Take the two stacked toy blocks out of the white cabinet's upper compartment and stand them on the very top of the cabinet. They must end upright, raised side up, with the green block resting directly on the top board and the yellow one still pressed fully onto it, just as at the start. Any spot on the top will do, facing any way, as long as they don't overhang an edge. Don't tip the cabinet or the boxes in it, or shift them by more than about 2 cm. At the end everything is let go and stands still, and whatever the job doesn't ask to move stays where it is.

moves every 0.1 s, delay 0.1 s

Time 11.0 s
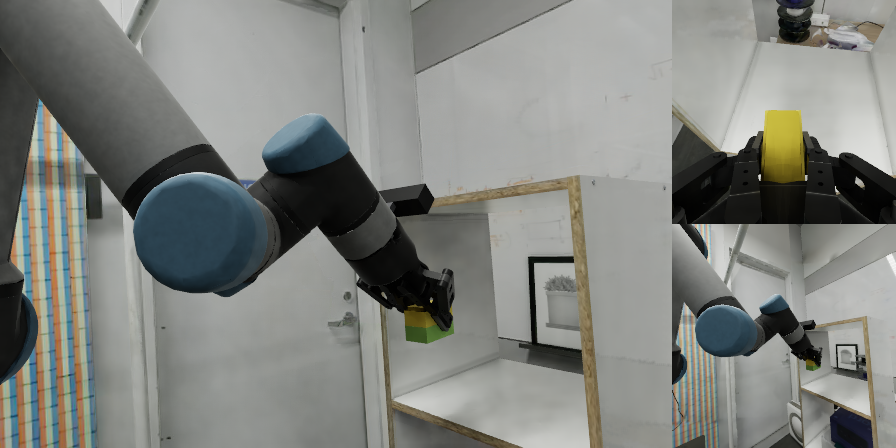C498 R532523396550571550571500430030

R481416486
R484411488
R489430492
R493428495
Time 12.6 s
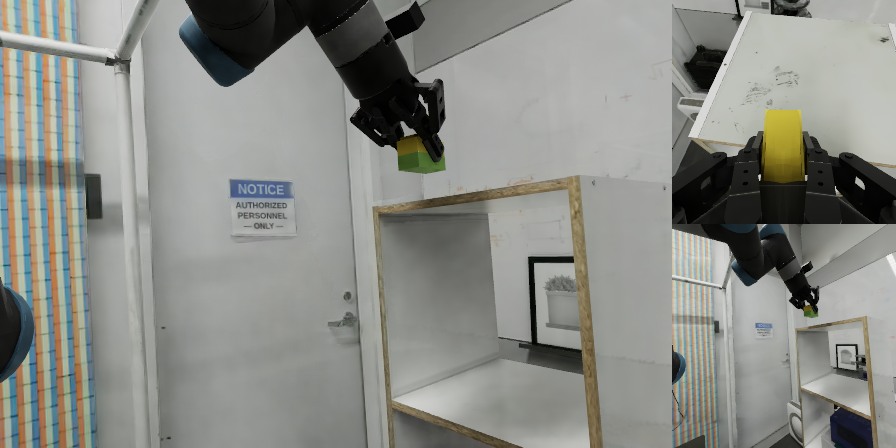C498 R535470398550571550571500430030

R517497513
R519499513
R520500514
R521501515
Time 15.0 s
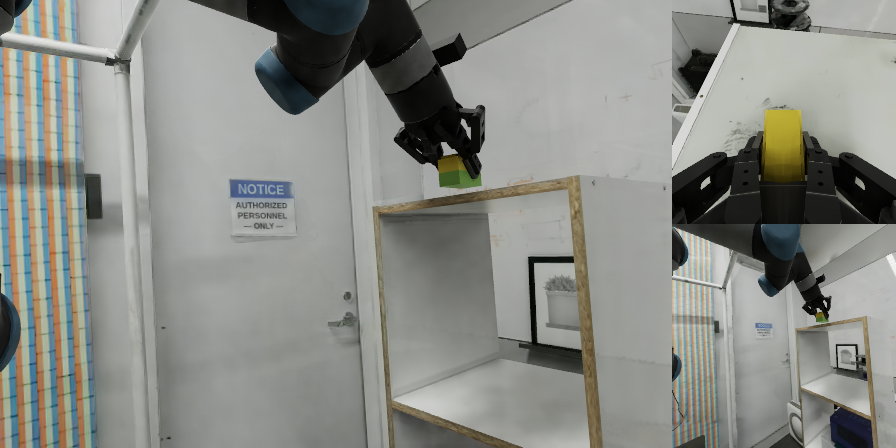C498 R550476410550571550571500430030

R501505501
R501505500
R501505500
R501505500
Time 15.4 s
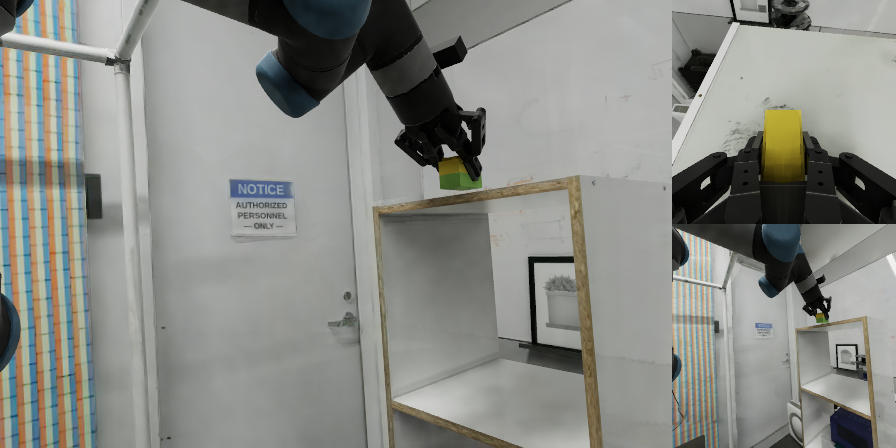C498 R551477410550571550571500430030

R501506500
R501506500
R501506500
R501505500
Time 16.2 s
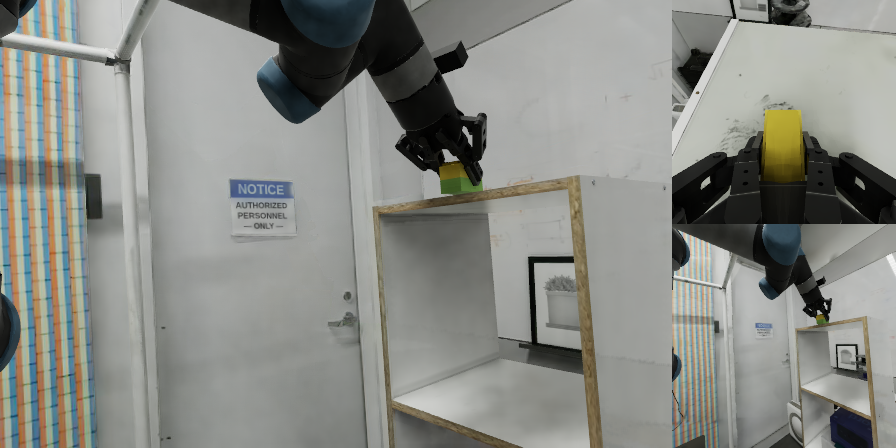C498 R551478410550571550571500430030

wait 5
R500500500
R500501500
R500502500
R500503500
R500503500
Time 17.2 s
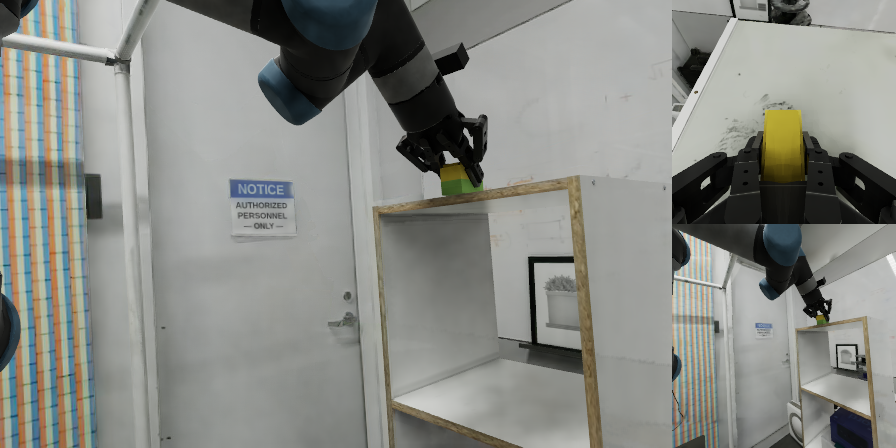C498 R551479410550571550571500430030

R500504500
R500504500
R500505500
R500505500
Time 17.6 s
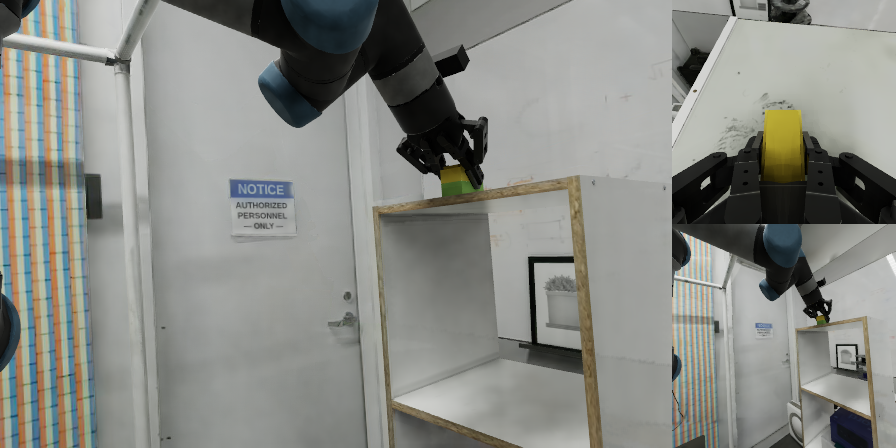C498 R551479410550571550571500430030

R500504500
R500504500
R500500500
hold
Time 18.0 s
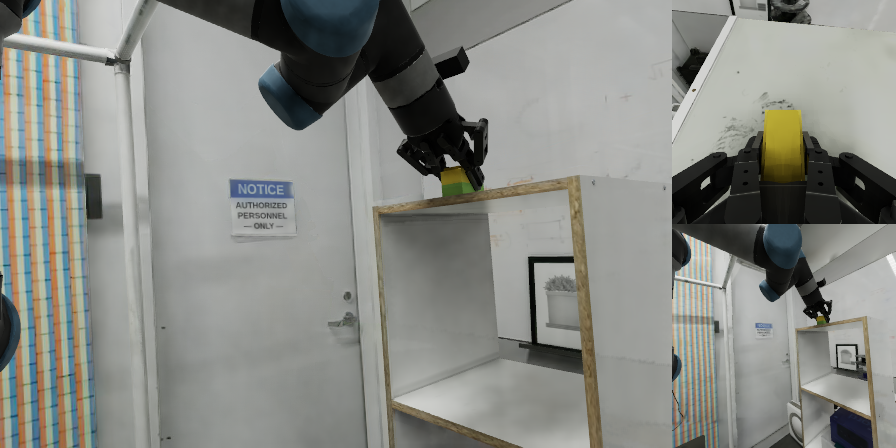C498 R551480410550570550571500430030

hold
hold
R500500500500500500540
R500500500500500500540
R500500500500500500540
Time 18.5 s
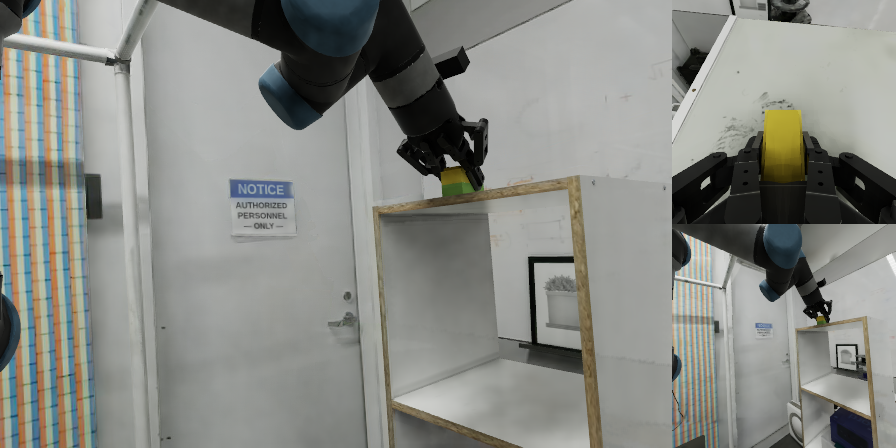C498 R551480410550571550571500430030

R500500500500500500540
R500499500500500500540
R499499499500500500531
R495491494500500500517
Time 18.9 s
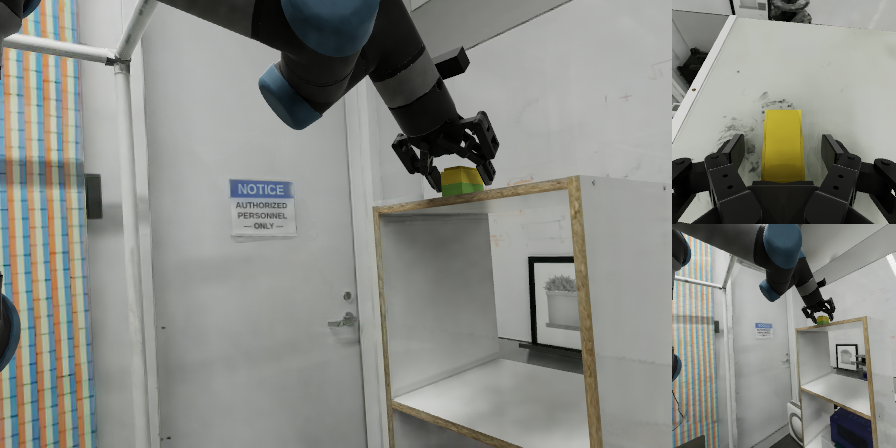C498 R551480410550571550571500430069

R490483490500500500515
R482471482500500499506
R476462476
R474461475
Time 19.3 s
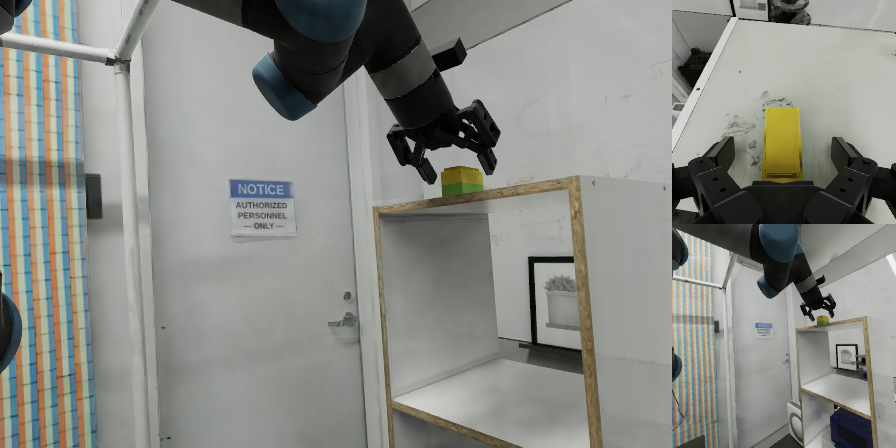C498 R549477408550571550571500430084

R475463476
R481473483
R488482489
R493489494
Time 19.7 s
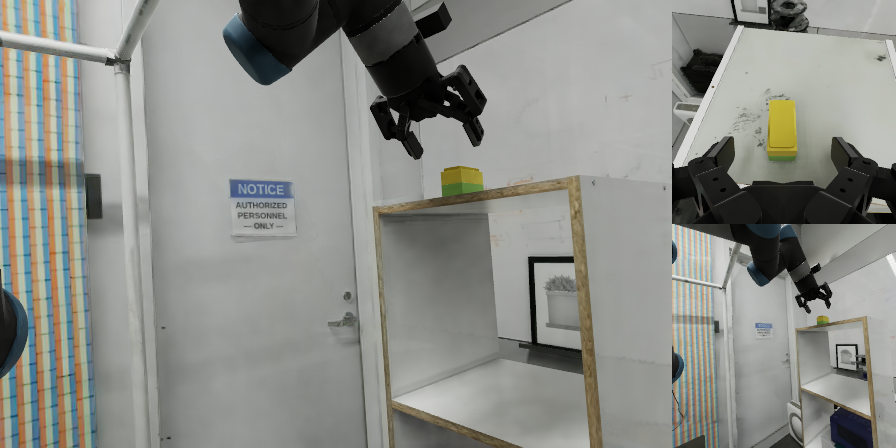C498 R544468403550571550571499430085

R496494497
R498497499
R498498499
R499498500
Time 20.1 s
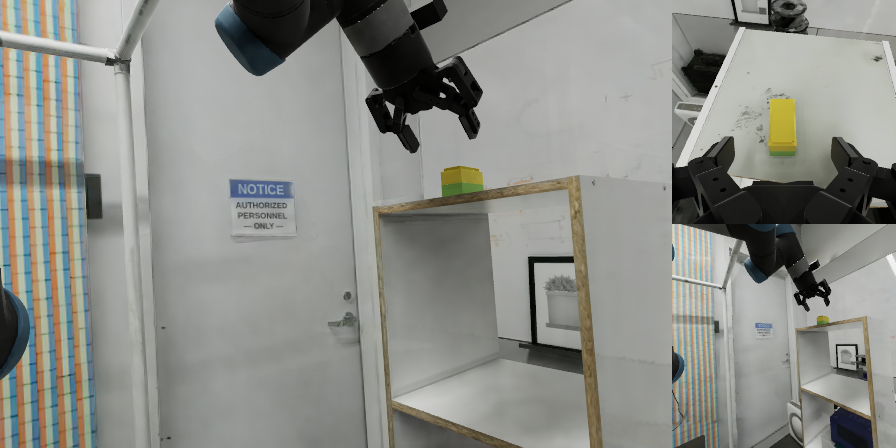C498 R543467402550571550571499430085

hold
hold
hold
hold
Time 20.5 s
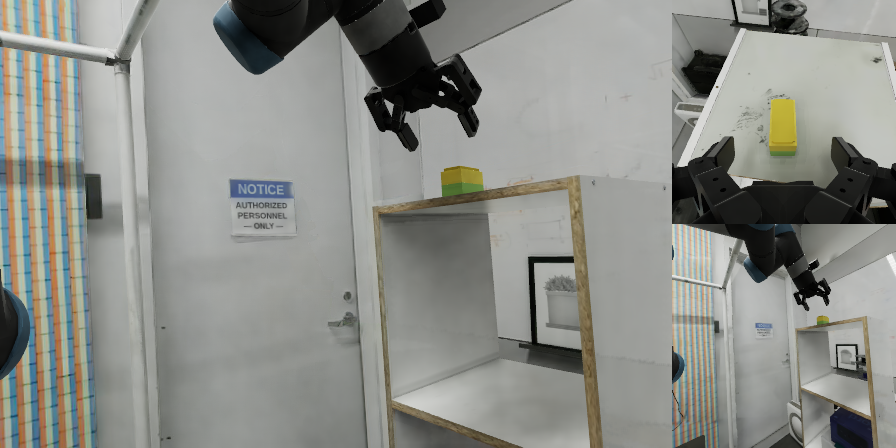C498 R542466402550570550571499430085

hold
hold
hold
hold
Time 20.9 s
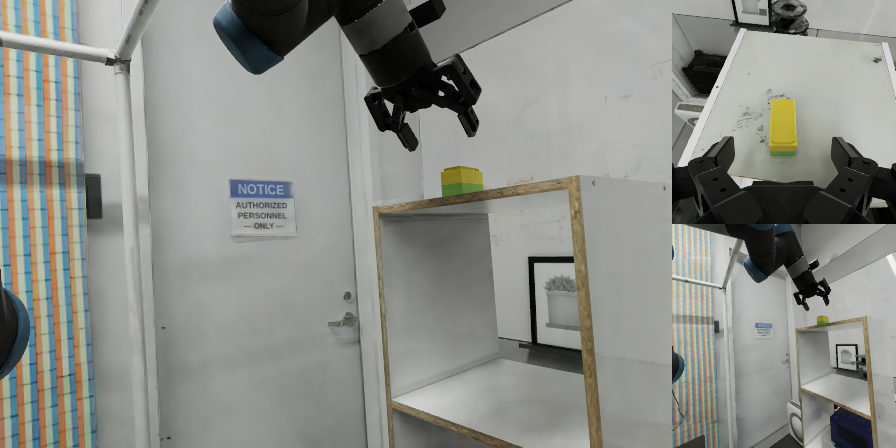C498 R542466402550570550571499430085

hold
hold
hold
hold
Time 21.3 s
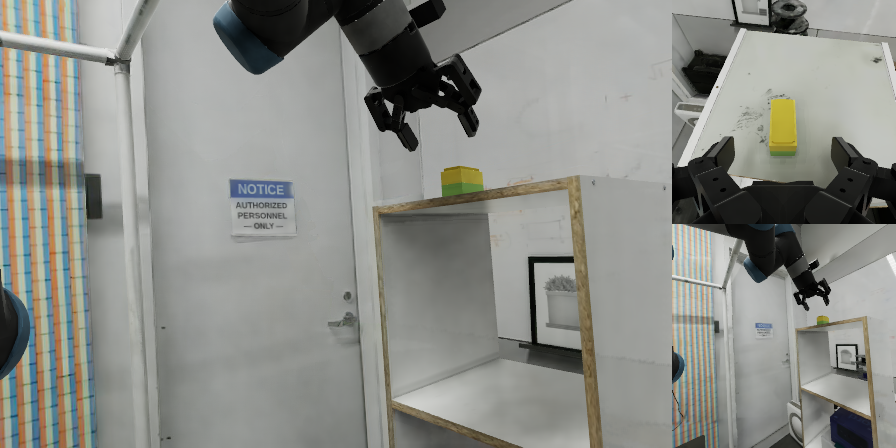C498 R542466402550570550571499430085

hold
hold
hold
hold
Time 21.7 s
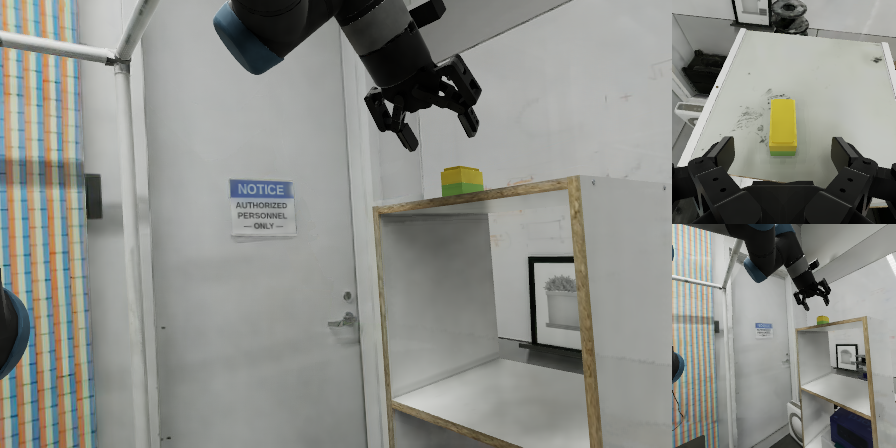C498 R542466402550570550571499430085

done
